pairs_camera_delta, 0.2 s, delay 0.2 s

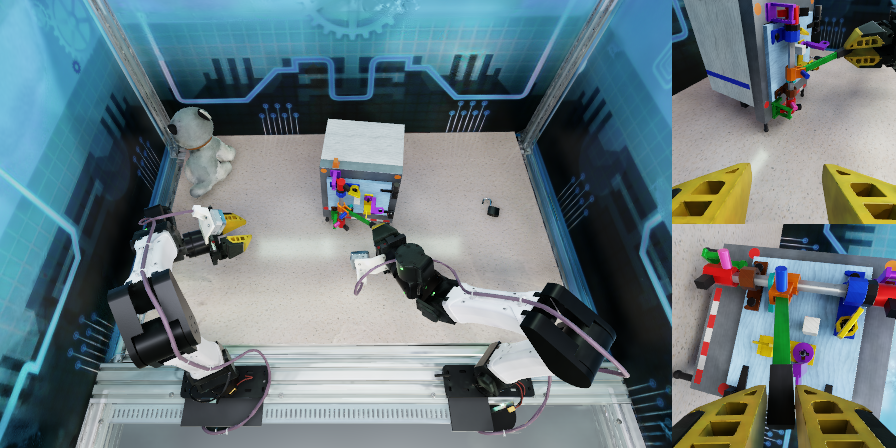R 101 16 941, -37 -63 68, -20 -66 -73, 13. L -215 16 918, 88 -26 39, 43 77 -47, 39. Camera 984, -1 -51 -86

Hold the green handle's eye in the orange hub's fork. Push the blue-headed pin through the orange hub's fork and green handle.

R: position x=+8 y=-3 z=+3 rotation rx=+0.7 ry=-4.0 rz=-7.5 grip=-13 | L: position x=+0 y=+0 z=+0 rotation rx=+0.0 ry=+0.0 rz=+0.1 grip=+1
